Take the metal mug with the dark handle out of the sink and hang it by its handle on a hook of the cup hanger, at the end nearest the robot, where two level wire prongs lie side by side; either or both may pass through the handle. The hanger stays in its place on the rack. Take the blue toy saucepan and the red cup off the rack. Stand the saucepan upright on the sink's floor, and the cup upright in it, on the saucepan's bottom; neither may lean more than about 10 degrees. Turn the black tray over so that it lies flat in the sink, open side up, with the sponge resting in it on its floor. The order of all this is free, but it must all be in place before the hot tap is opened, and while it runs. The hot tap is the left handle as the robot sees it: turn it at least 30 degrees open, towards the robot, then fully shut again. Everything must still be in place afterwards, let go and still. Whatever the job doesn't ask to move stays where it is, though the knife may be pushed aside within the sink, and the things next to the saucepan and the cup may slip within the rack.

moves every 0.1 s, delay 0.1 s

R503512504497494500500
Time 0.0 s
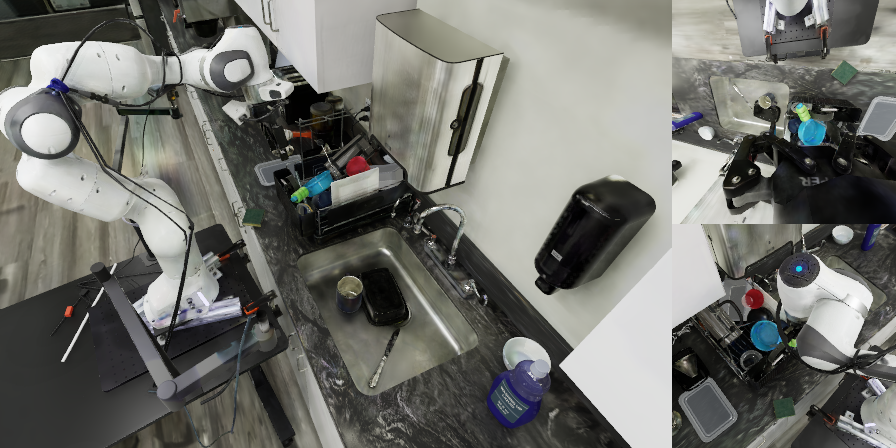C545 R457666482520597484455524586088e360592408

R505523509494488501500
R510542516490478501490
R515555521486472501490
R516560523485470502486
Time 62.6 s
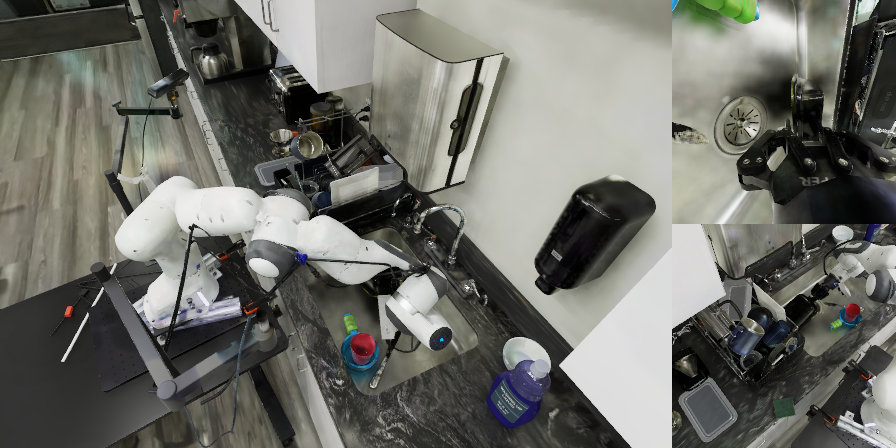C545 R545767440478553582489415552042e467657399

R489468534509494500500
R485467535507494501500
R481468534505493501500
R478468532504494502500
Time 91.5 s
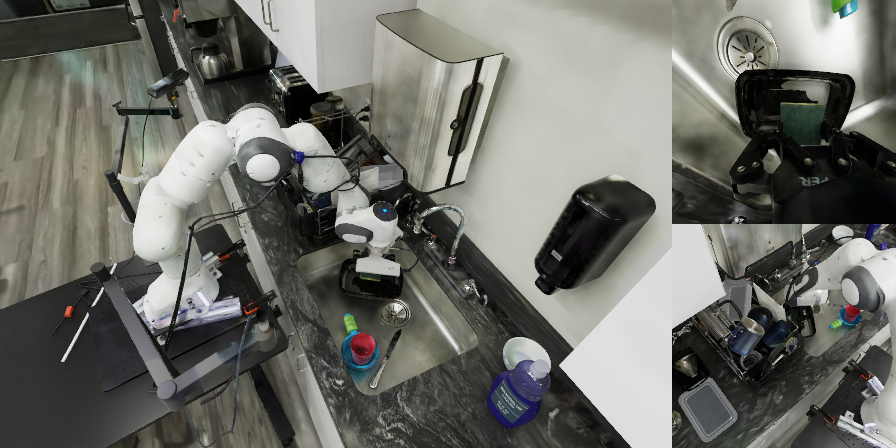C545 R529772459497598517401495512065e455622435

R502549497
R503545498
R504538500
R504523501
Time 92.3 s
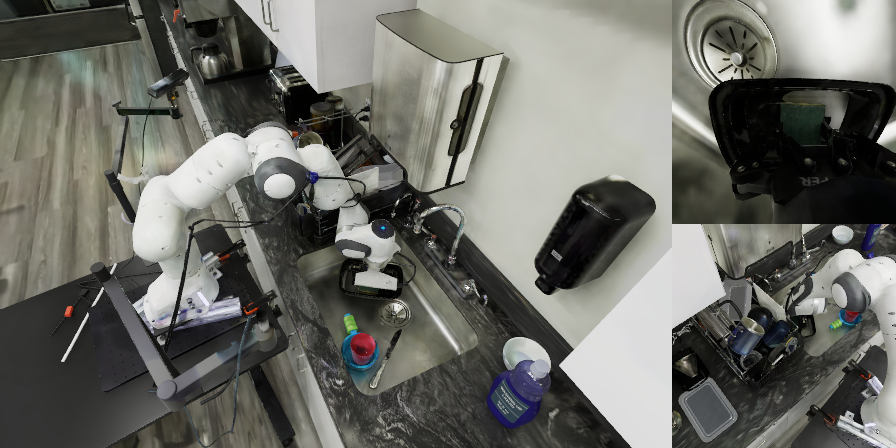C545 R529789458497599516401494513068e462634436

R500497500501500500516
R500497500
R499497500
R499498499
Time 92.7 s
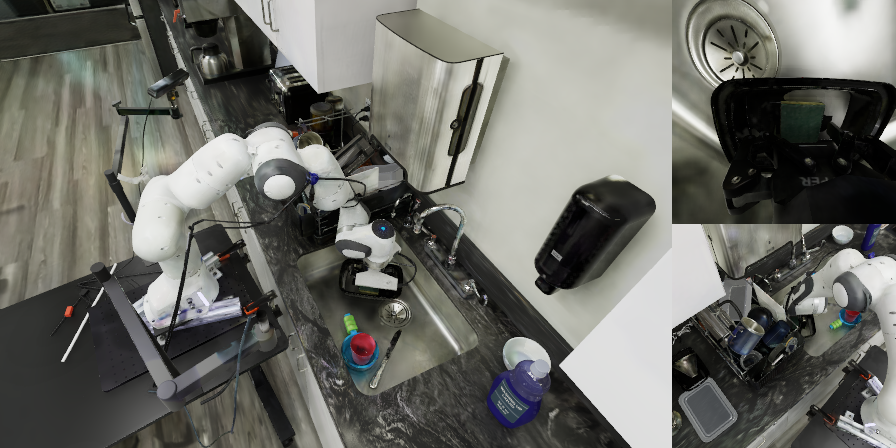C545 R530789459497599517401495513088e462634435

R499498500
R499498500
R499498500
R499498500
R499498499
R498487499
R498476499
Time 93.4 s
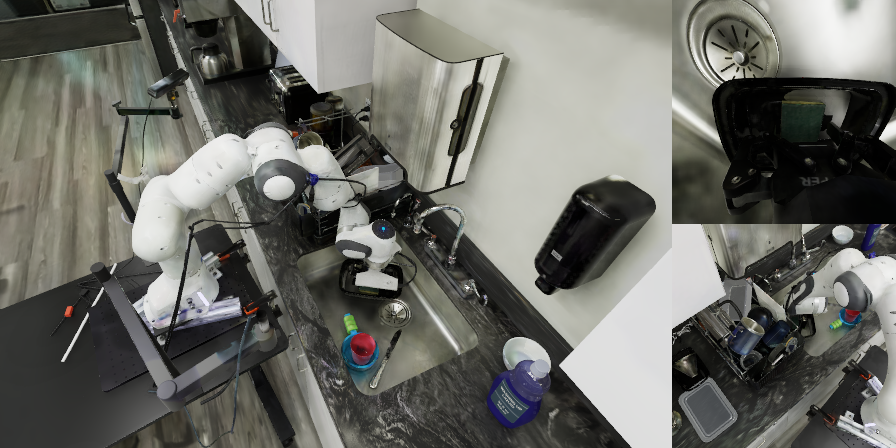C545 R530788459497598517401495513088e462633434

R496461498501500499487
R492449497503500497487
R488443495506500495466
R485440493508500493478
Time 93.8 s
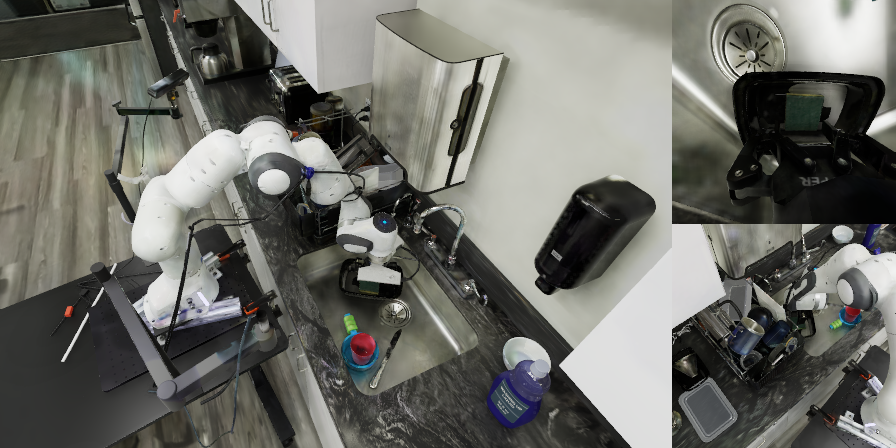C545 R532779459500598519401498513074e459627433

R485448491508500493469
R484458491506500493485
R486475493503500496490
R488489497
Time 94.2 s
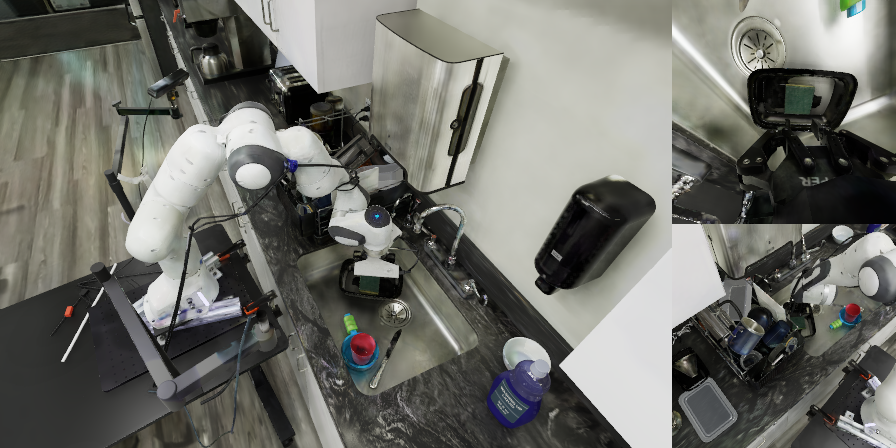C545 R531764458507596527401504513042e453616425

R491498500
R494501501
R495502501
R497501500
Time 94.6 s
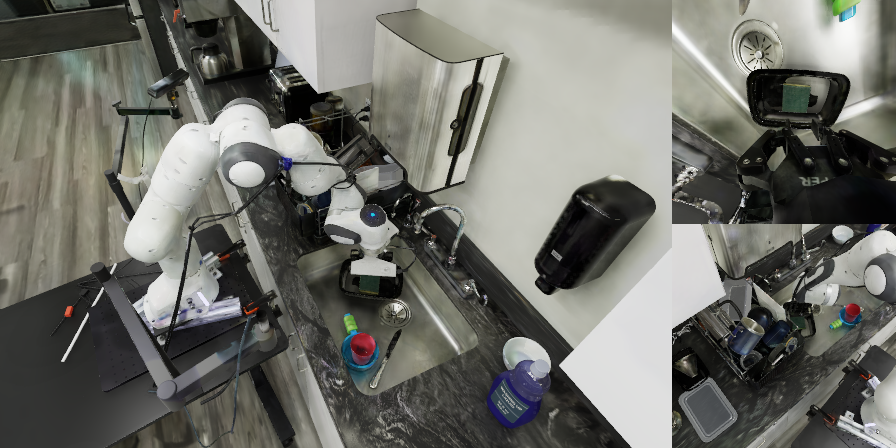C545 R529762457508596528401505512042e451613423

R498500500
hold
hold
hold
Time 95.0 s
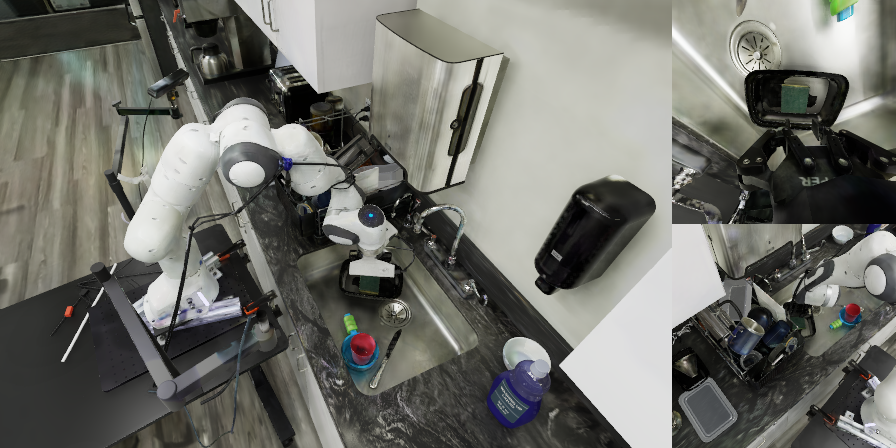C545 R528762457508596528401505513042e451613423

R500499500501501500500e499499499
R498500500501503501500e500500500
R497501500503506503500e500500500
R494503500504509505500e501501500
R492504501506513508500e501502500
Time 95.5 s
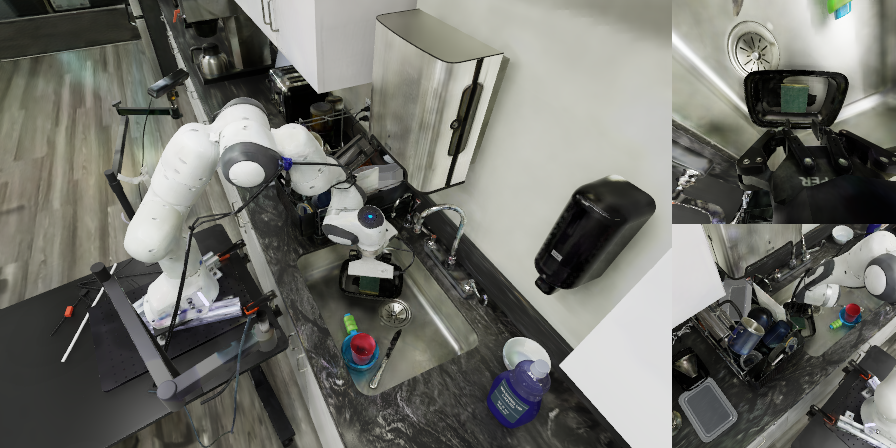C545 R528762457509595529402504517042e451613423

R490506503507516510500e502502501
R490506505509520512500e503503501
R491506506511524514500e504504502
R492506509513527515500e504505503
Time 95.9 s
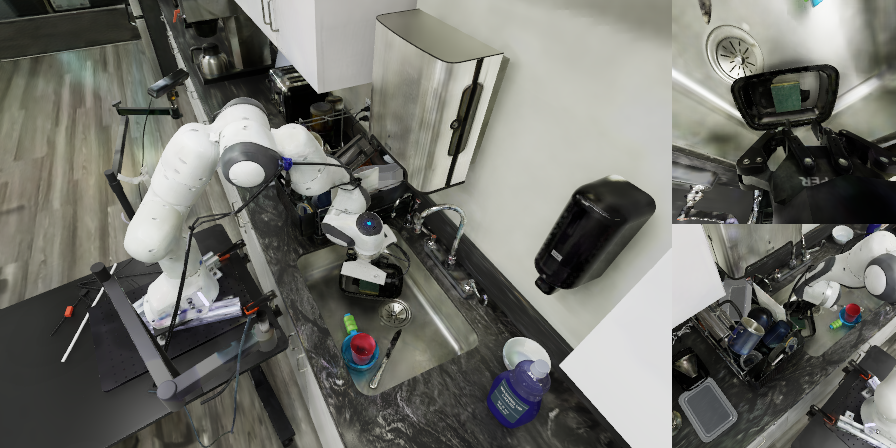C545 R525763458506593535406494533042e451613423

R496505512514529516500e505506504
R500503516516531517500e506508505
R506501521517533517500e507509505
R512498524519534517500e508510506
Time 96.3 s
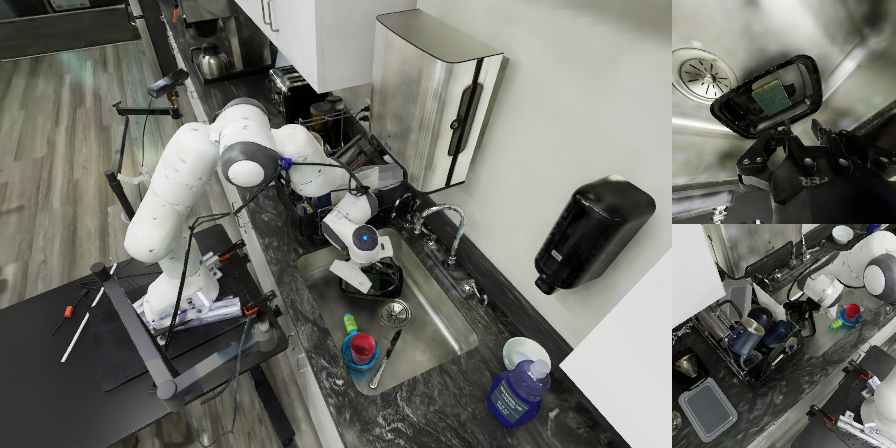C545 R521763462505588548421474555042e451613424

R517497526521534516500e509511506
R523495527522535515500e510513506
R529493526523535515500e511514506
R535492525524534514500e512515506
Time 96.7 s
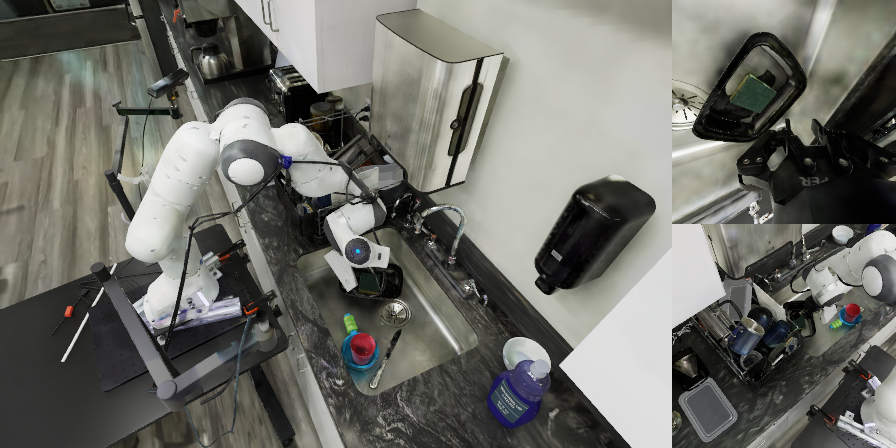C545 R523760470513576563449451570042e451614424

R541490523525534513500e512516506
R546488519526533511500e513516506
R550486515526532510500e513517506
R552484511526531509500e512516506
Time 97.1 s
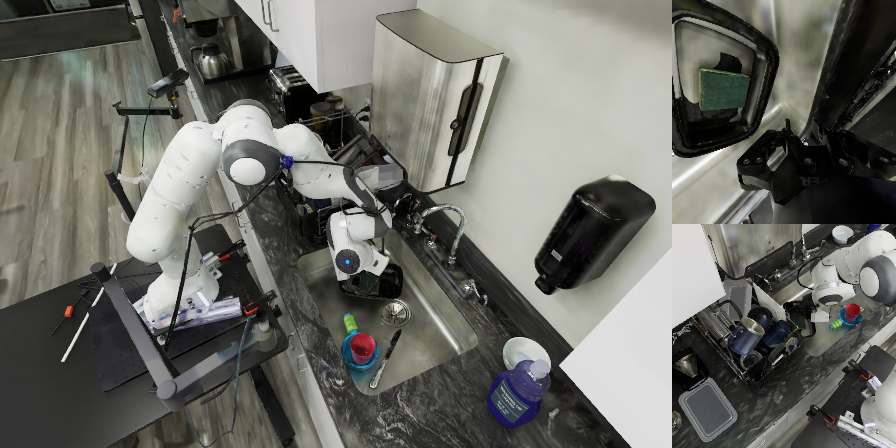C545 R533753477531560574480429567042e451615425

R554483506525529507500e512516506
R554483502524527506500e512516507
R553483497523525504500e511515507
R550485494522523503500e511515507
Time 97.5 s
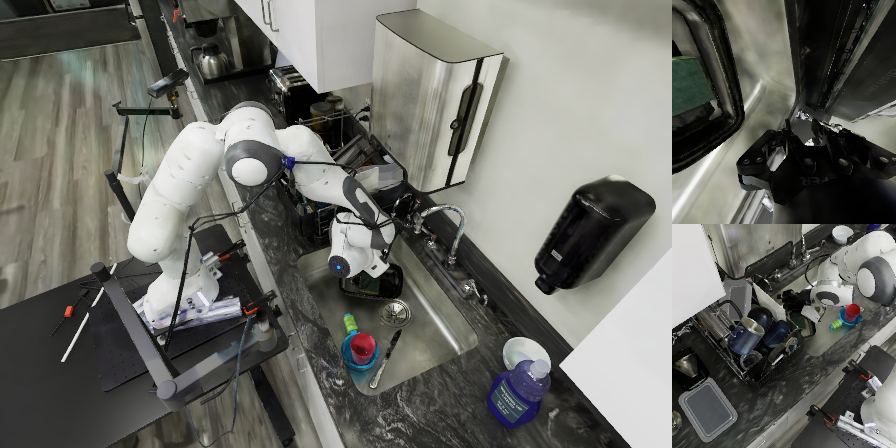C545 R546745478552543574502413550042e452616426

R547486492520521502500e511515506
R543489490518518502500e511515506
R538491490516515502500e510514506
R533494491514512501500e510514506
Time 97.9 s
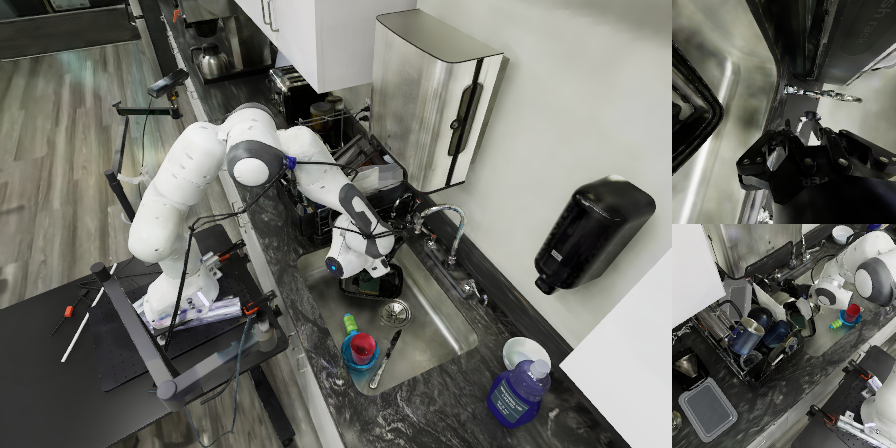C545 R558737475568530566511406531042e453617427

R527497493511509501500e509513505
R521502496508506501500e509513505
R516505499506503501500e509512505
R513507501504501501500
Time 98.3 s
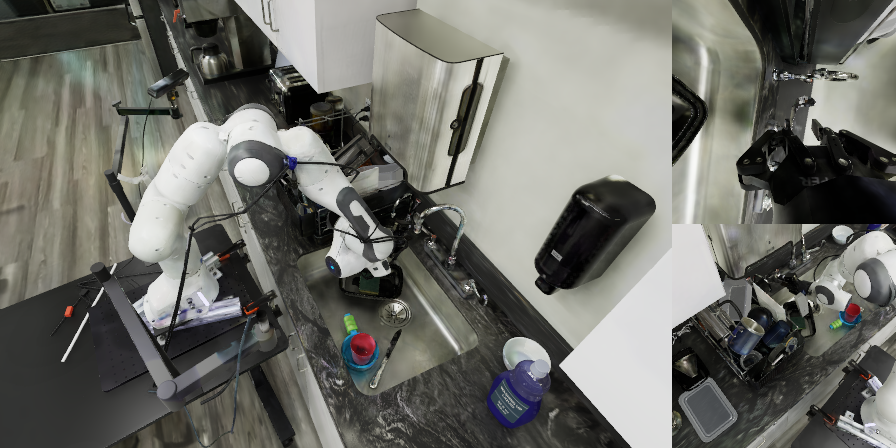C545 R563734473575524561513403522042e453617427

R511508501503500501500
R510509502503499501500
R510509502503499501500
R510509502503499502500
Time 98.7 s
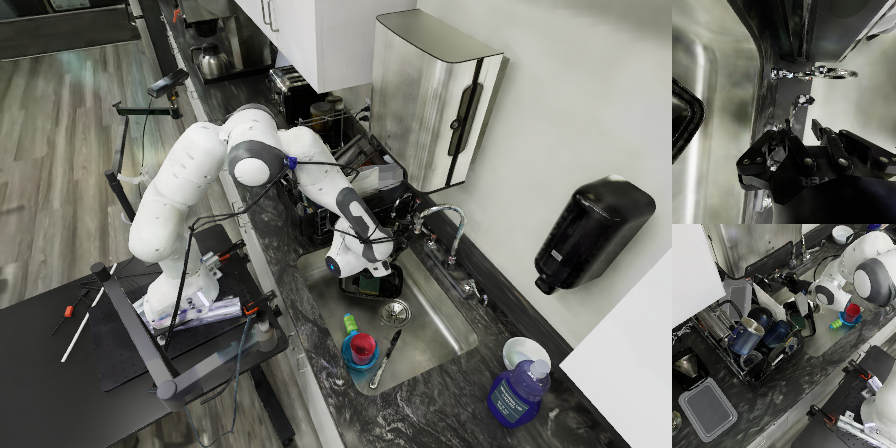C545 R564733472576523561513403520042e454618427

R508509502
R506507502
R503504502
hold
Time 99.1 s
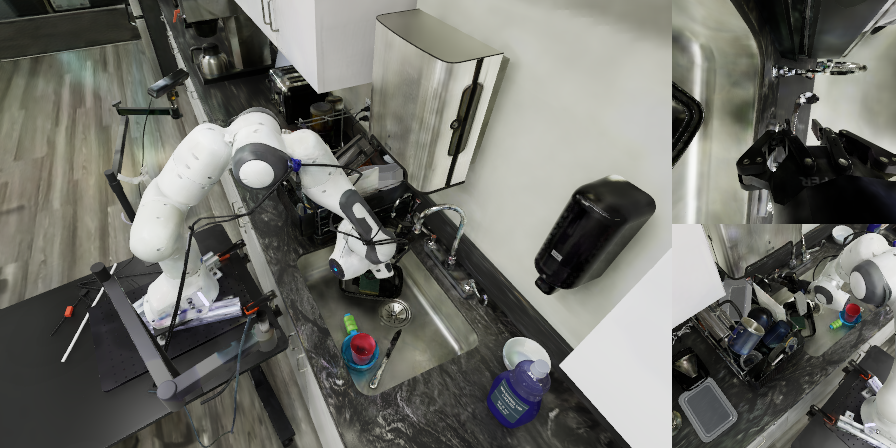C545 R566736473576523561515403518042e455620428

R498499500
R497497500
R497497500
R497497500
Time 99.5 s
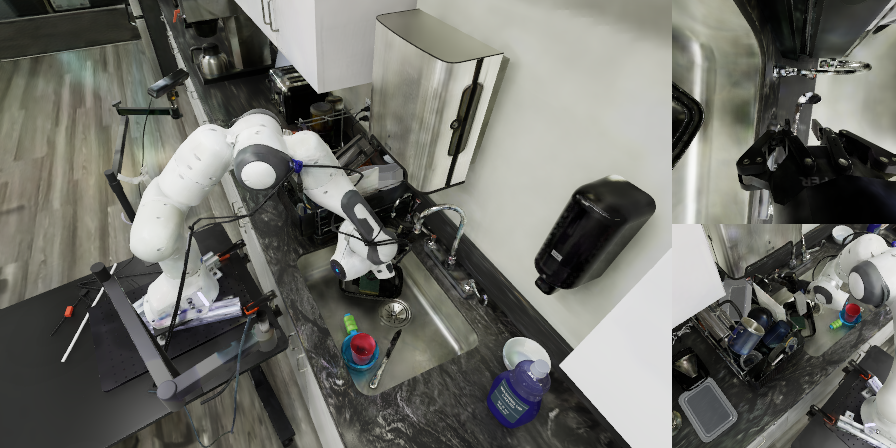C545 R567737473575523562515403518042e456621428

R497497499
R498497499
R498497499
R498497499
R498497499
R498497499
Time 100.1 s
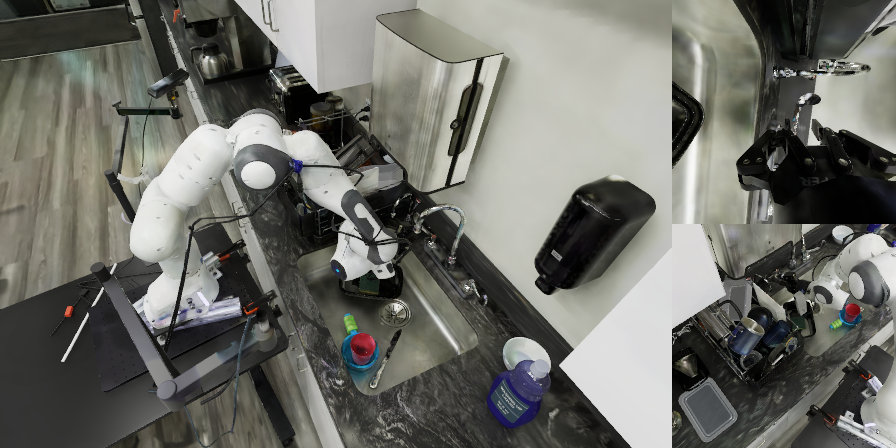C545 R567736473575523562514403518042e456621428

R497498499
R497500499
R497501499
R497501499
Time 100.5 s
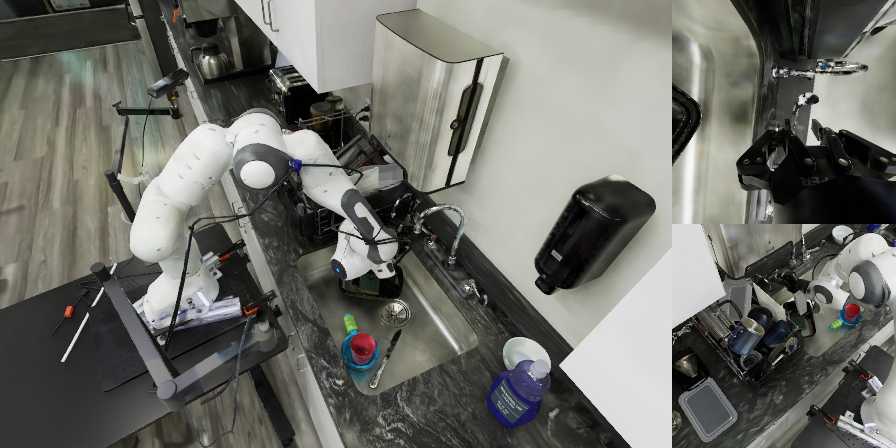C545 R566736473575523562514403518042e456620428

R498500499
hold
hold
hold
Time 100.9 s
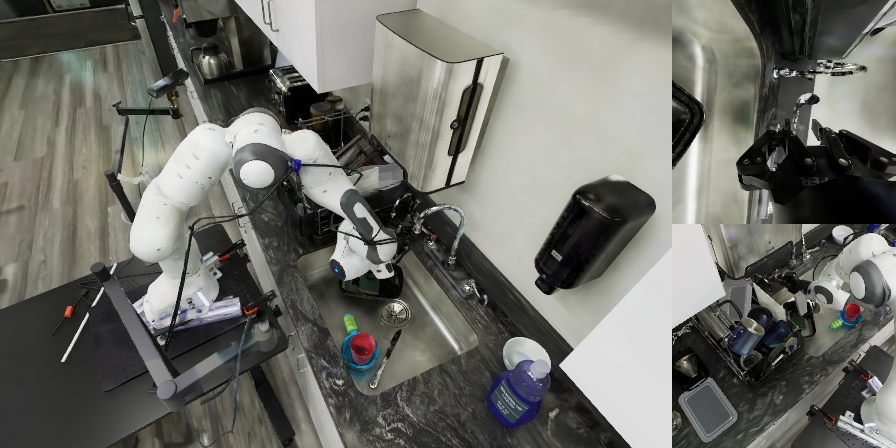C545 R566736473575523562515403518043e455620428

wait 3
R508503507
R516505513
R523507518
R530510521
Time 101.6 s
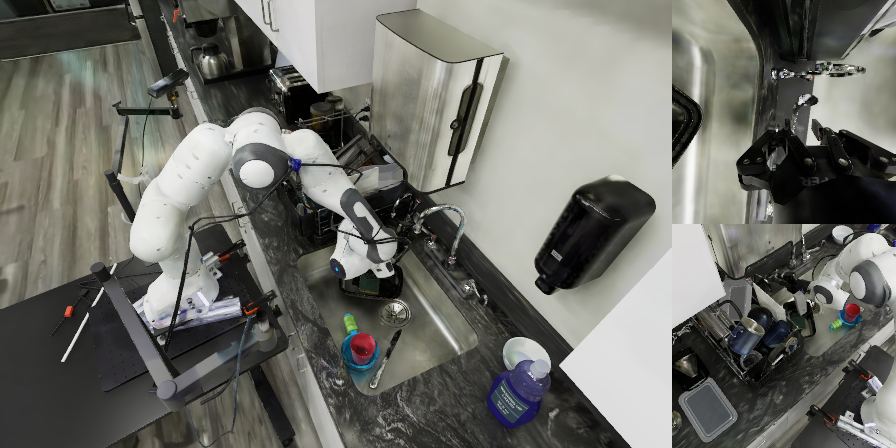C545 R566735474575523562514403518043e456620428

R531514520
R529517519
R527519517
R526518516
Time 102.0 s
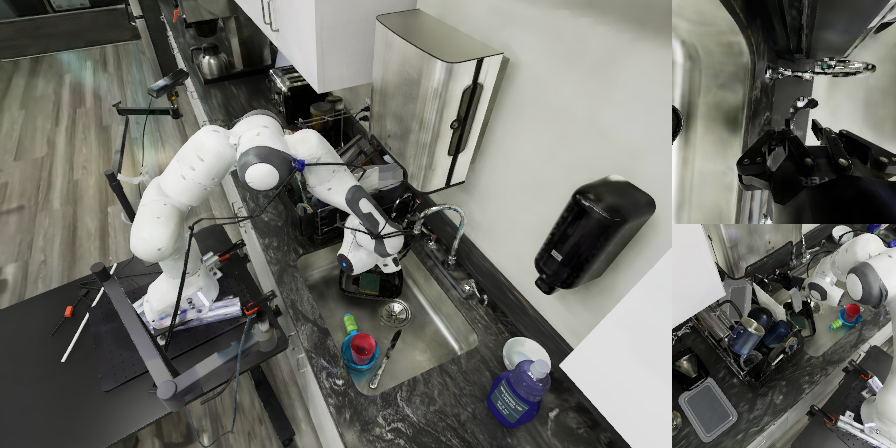C545 R571735478574523563514403519043e457623430

R522516512
R517514509
R514512507
R511511506
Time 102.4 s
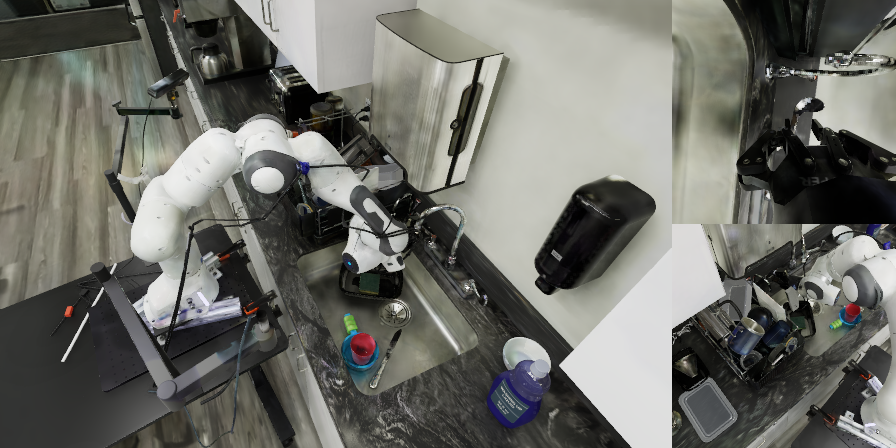C545 R574736481574523563514403519043e459626431

R511510505500502500460
R510510505500502500460
R510509505500502500460
R510505504501502499476
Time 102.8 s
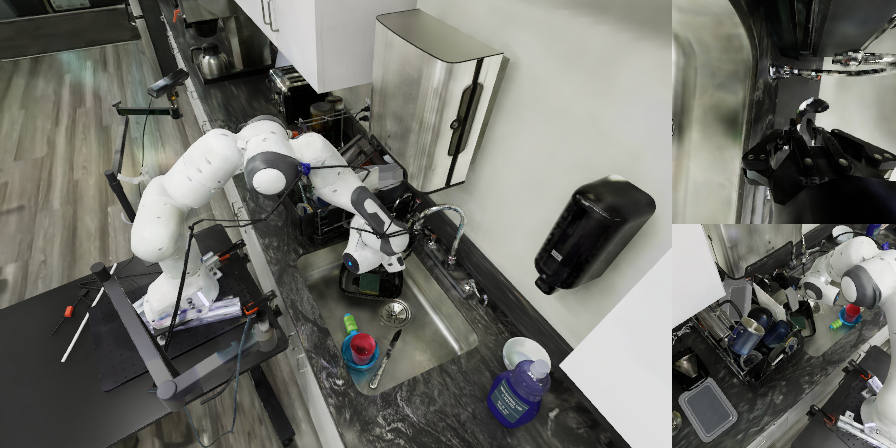C545 R575738481574524563515403519022e459627431

R509502504500501499481e503507505
R509502504500501498481
R509502504499501498481
R509502504
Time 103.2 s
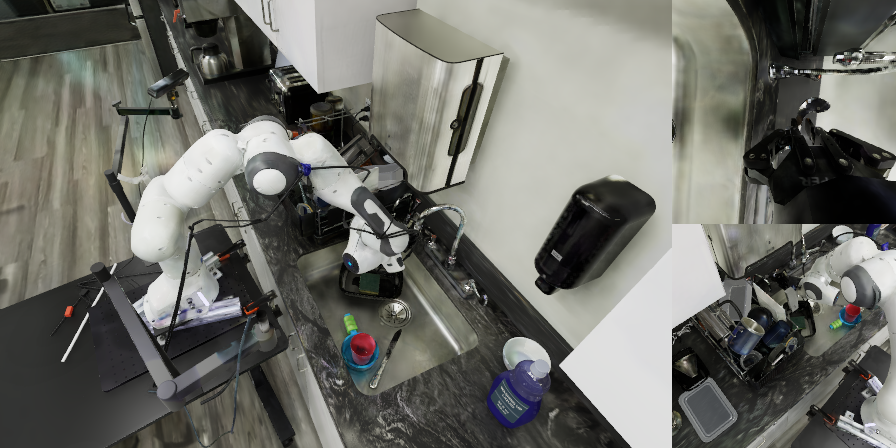C545 R575738481574524563516403518020e460627431

R509502504
R509502504
R509502504
R507502503499495498490
R504502501499490498490
R502502500499484497490
R500502499499480497490
R499502498499478496490
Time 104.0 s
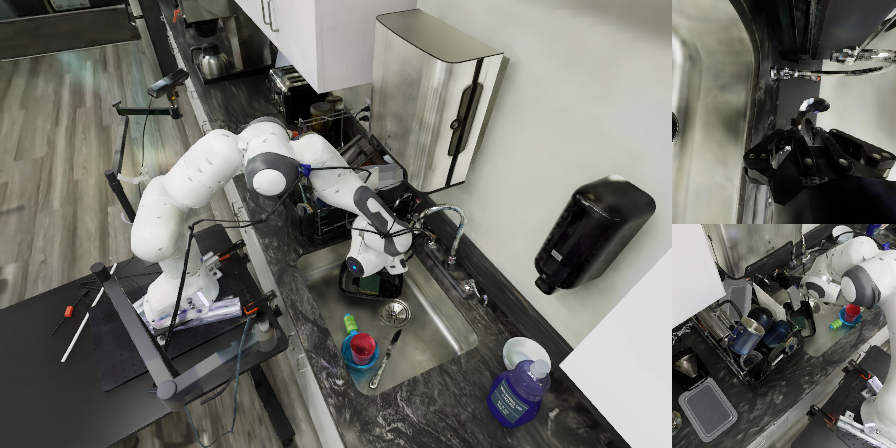C545 R574738480569525568516403519020e460628431

R499502497499478496490
R499502497500478496490
R499502497500478496490
R499502496500477496490
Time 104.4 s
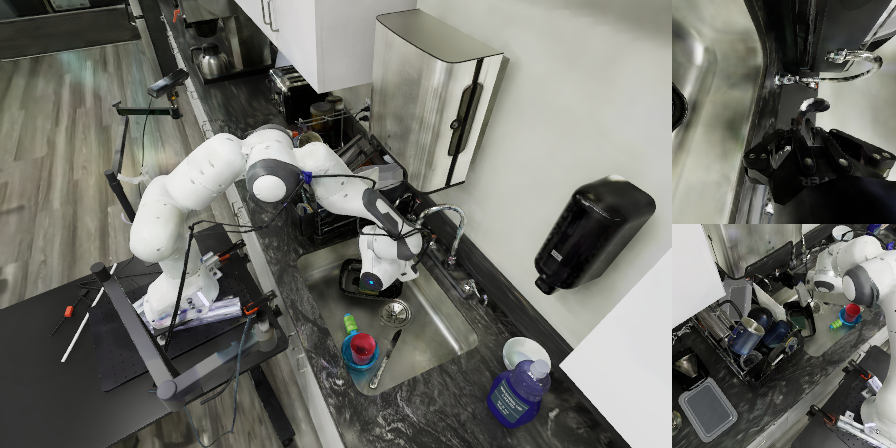C545 R572738479554524581511403522020e462631428

R499502496500477496490
R499502495500477496490
R499502495500478495490
R499502495500479495490
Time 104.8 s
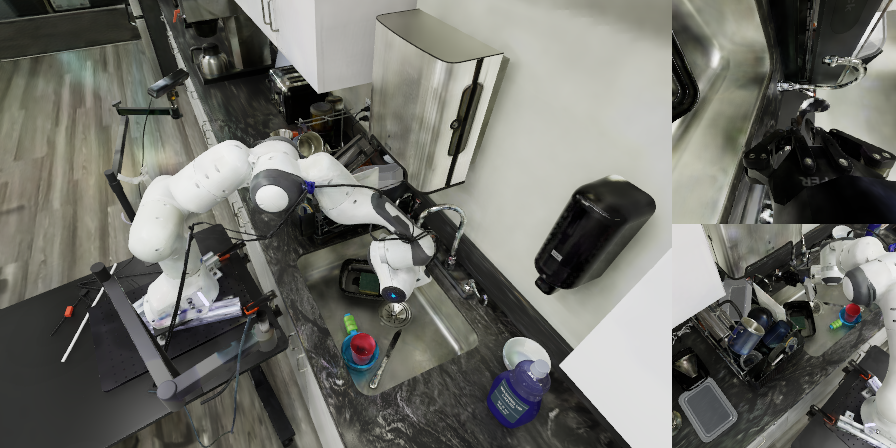C545 R571738476536524590506403523020e465637425

R499502495500479495490
R500502497500484496490
R501502499500489496490
R502502501500494496490
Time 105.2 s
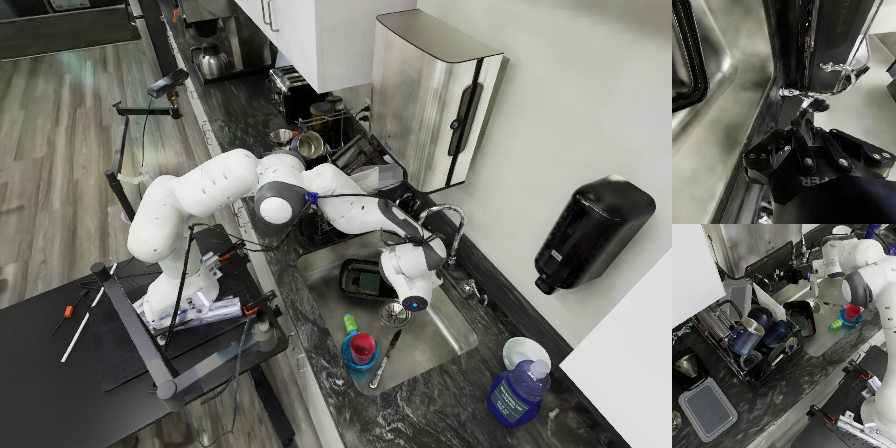C545 R570738475521523595502403523020e467643422

R502502502500496496490
R502502503500497496490
R502502503500497496490
R502502503499497496490
R502502503499497496490
R502502503500497496490
R502502503499497496490
R502502503499497496490
R502502503499497496490
R502502503499497496490
R502502503499497496515
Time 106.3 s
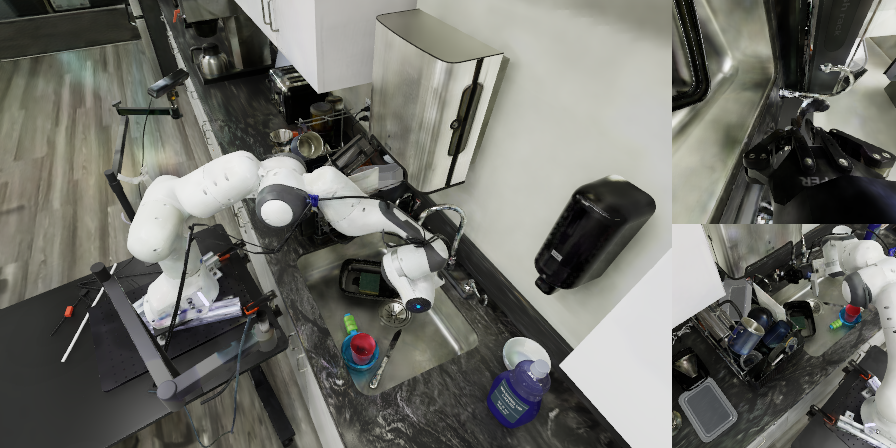C545 R570738474519523595502403523020e467645422

R502502503499497496515
R502502503499497496515
R501502502500497496506
R499503500500498498500
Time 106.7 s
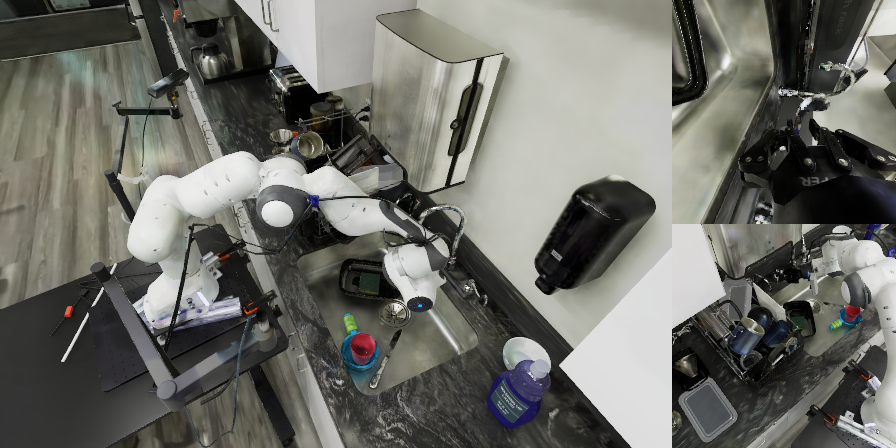C545 R571738475519523596500403523034e468646422

R497503498
R496500497
R496498497
R497496497
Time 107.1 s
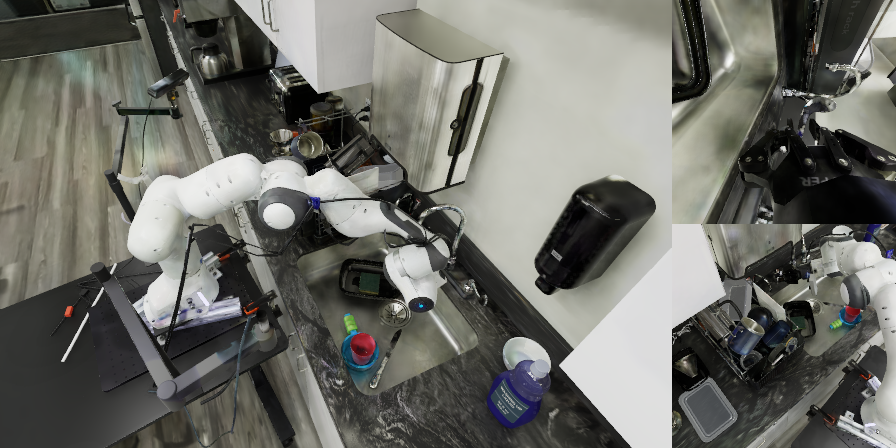C545 R571740476518523596498403524034e468647422

R498495498
R498496498
R497494490
R495493482
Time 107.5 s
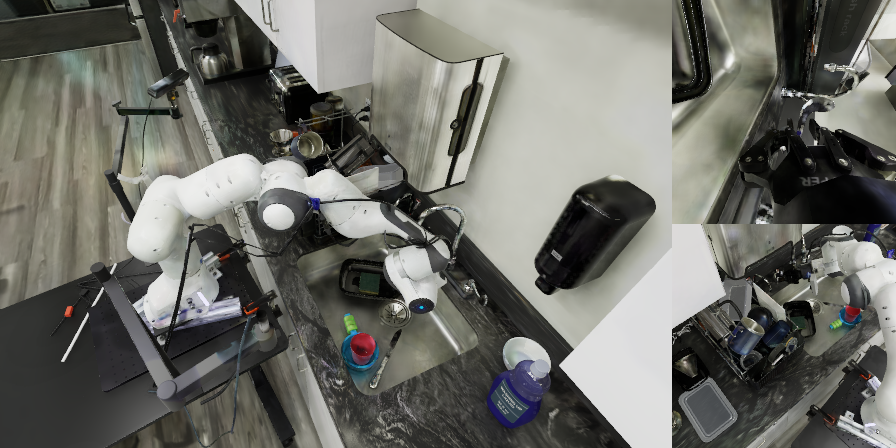C545 R571740475518523596498403523034e468647422

R492493480500502500491
R489493480500505500491
R485495486500508501476
R480496492500511502484
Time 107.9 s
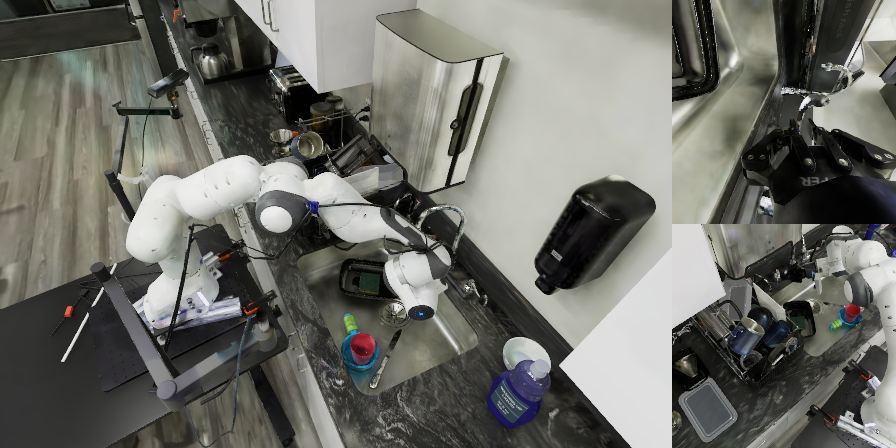C545 R570739469519522596498403523025e468646419

R481495499500515502477
R484495503500519502491
R487495511499522502492
R488495516499524502500
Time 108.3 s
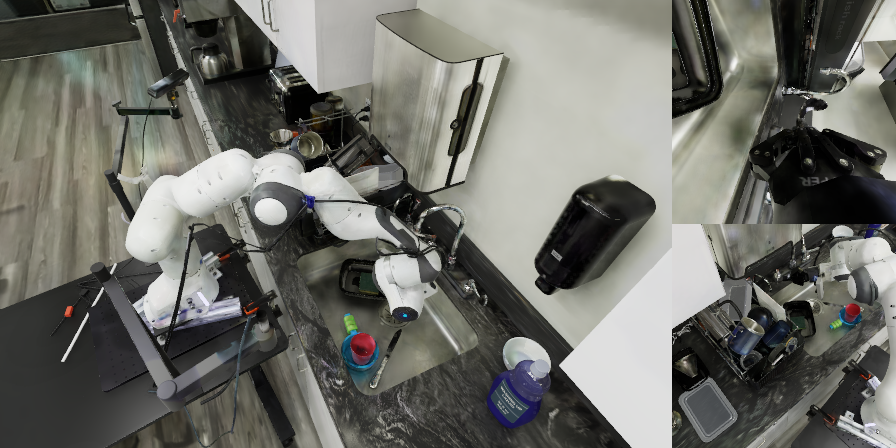C545 R567739468529521593501402522001e466639419

R490496520498524502500
R491497520498524502500
R493498519498523502500
R495498518498523502500
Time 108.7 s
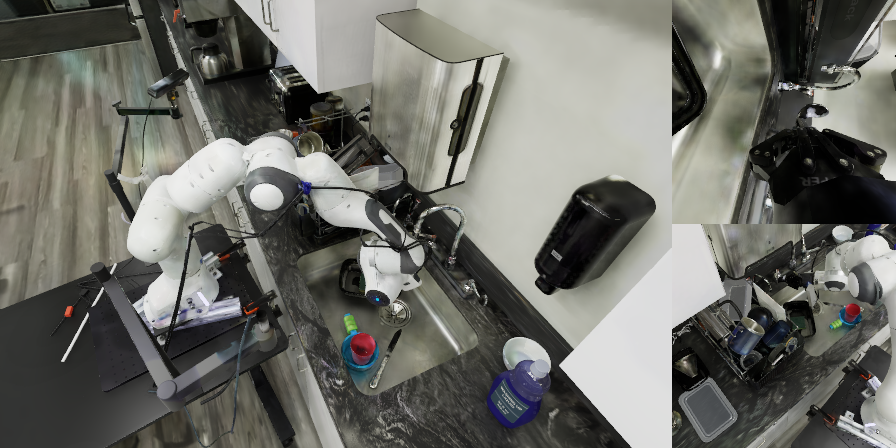C545 R567738474548520585505402521001e462631423

R497499518498519502500
R499499518498515503500
R500499513498510503500
R500499508499507502500
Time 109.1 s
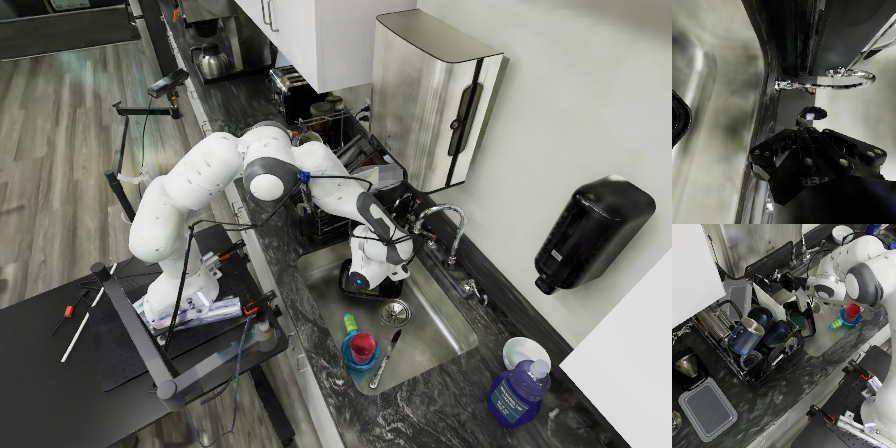C545 R569738480561521577509402520001e460628427

R501499505499505502500
R502500504499505501500
R504500505498505501500
R505500506498505501500
